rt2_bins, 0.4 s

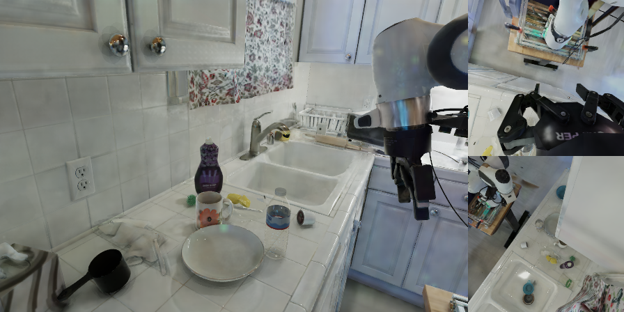R 267 -42 236, -26 9 -96, -19 97 14, 88. Camera 384 535 509, 40 -85 -34, -90 -44 3

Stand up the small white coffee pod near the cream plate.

0 153 101 119 127 129 138 0
